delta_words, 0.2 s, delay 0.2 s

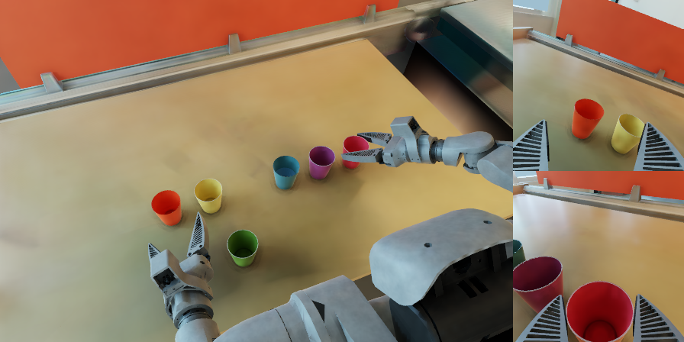R 294 825 708, -68 53 51, 60 0 80, 91. L -186 734 371, -31 37 88, 85 -31 43, 119. Camera 903, 0 80 60, 100 0 0

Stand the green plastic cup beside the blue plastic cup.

R right 3 up 6 near 2 open 29 L right 52 down 17 near 11 tipnear 4 cw 13 tipleft 6 close 1
